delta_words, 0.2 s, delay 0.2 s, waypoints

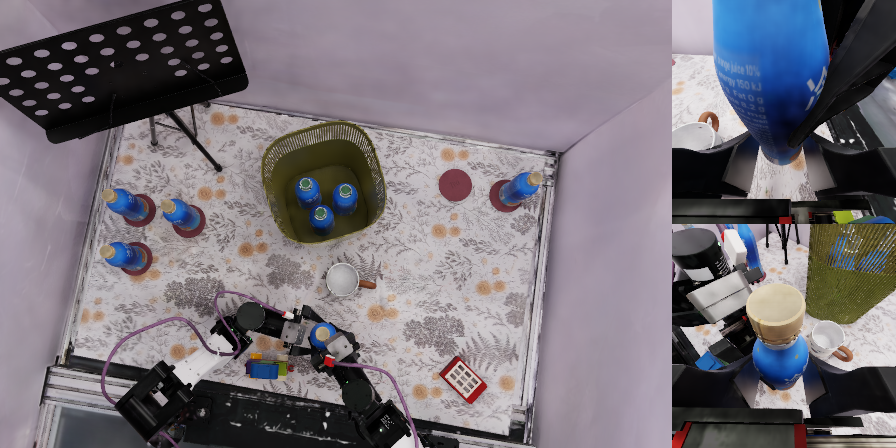R -31 1338 -53, -54 29 79, 83 6 55, 52. L -22 1402 -70, 96 5 -28, -27 -9 -96, 53. Camera 1547, 0 99 14, 100 0 0

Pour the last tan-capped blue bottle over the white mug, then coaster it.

R left 5 up 30 away 2 tipaway 6 ccw 1 tipleft 1 close 40 L up 3 away 20 tipaway 4 ccw 4 tipright 2 close 35
